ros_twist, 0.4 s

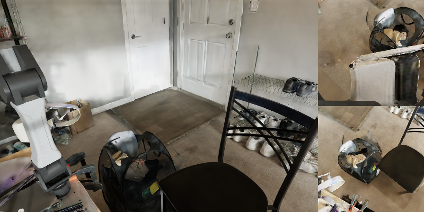R 13 312 163, 48 28 -83, 55 -84 3, 60. Camera -71 -559 564, 59 68 -44, 74 -67 -4

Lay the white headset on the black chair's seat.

twist: {linear: {x: 0.002, y: -0.002, z: 0.000}, angular: {x: -0.01, y: 0.00, z: 0.01}}
gripper: {position: 0.020}
